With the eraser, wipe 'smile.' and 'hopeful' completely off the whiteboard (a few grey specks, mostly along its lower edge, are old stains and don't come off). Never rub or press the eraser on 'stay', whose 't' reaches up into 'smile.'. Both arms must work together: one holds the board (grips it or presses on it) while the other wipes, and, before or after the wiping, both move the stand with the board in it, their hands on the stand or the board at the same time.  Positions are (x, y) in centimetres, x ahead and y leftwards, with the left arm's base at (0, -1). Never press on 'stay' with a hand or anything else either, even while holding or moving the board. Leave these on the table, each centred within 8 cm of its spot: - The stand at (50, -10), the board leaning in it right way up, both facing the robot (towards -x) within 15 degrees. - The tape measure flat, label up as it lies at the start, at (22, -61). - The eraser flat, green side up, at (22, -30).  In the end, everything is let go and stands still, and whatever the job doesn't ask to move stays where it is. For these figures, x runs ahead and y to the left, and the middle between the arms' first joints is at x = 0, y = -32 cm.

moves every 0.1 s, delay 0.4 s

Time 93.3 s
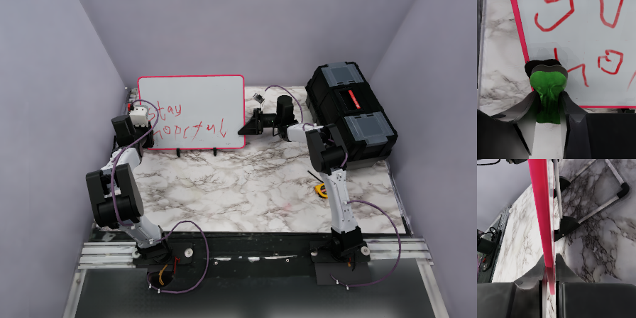C560 R501722405400506501505570572005 L410719399500554584600505497024

L501490502503502501490
L501494502
L500497501
hold
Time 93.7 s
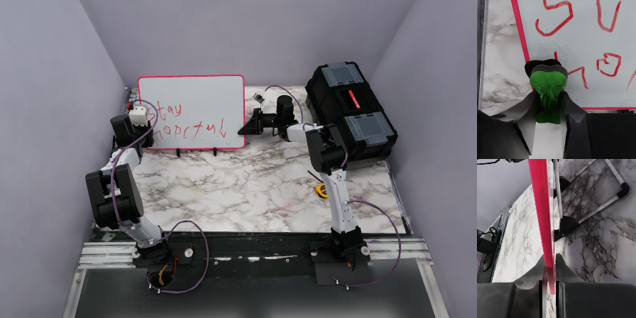C560 R501722405400506501505570572005 L410718400502552586600505495024

hold
hold
L501508504501500500490
L502516508503500499490
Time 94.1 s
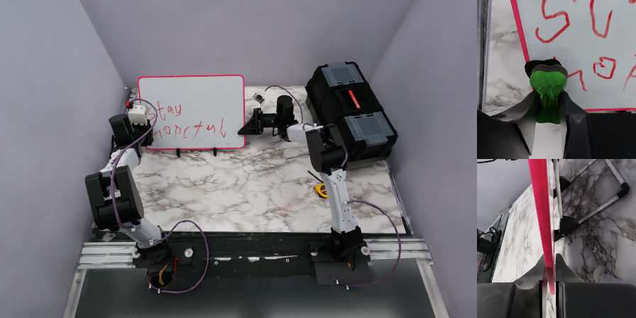C560 R501722405400506501505570572005 L411716400503549587600506494024

L502520511
L503526512
L507524509
L510518506
L520512503
L528512501
L535514499497498498490
